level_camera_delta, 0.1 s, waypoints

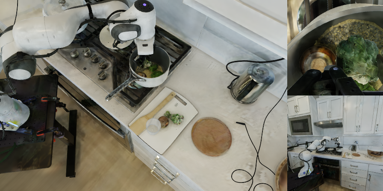R 9 850 606, 0 100 0, 67 0 74, 41. Camera 955, 0 90 45, 100 0 0

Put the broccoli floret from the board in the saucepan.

R502510504501503498460
